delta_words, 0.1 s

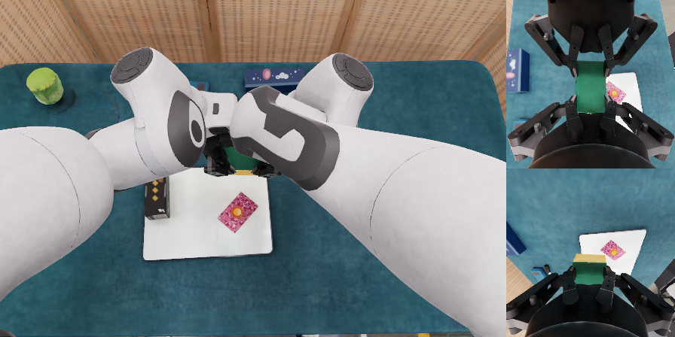R 18 719 309, -38 93 0, -2 -1 -100, 50. L -41 719 311, 37 93 -1, -3 0 -100, 51. Camera 857, 1 93 37, 100 -1 0

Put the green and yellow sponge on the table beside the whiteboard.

R tipaway 0 close 40 L close 33
